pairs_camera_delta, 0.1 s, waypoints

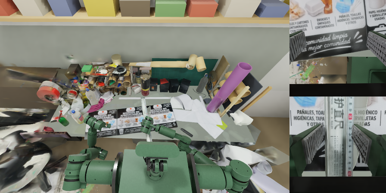R 20 277 1263, -3 33 94, 99 -11 7, 45. L -366 281 1157, 3 37 93, 100 -1 -3, 85. Camera 1190, -1 -62 -79

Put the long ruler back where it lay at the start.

R: position x=+0 y=+0 z=+0 rotation rx=+0.1 ry=-0.5 rz=-0.4 grip=-25
